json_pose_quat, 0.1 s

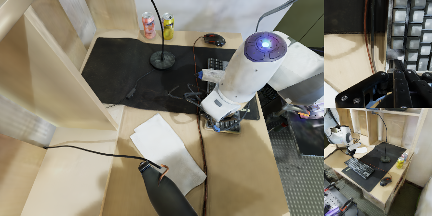R 534 229 48, 0 -1 -100, -100 8 0, 0. Camera 697 473 586, 5 -47 -88, -100 -8 -1
{"arm": {"position": [0.534, 0.229, 0.048], "rotation": [0.003, 0.679, -0.734, 0.006], "gripper": 0.000}}

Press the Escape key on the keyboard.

{"arm": {"position": [0.538, 0.232, 0.042], "rotation": [0.002, 0.679, -0.734, 0.002]}}
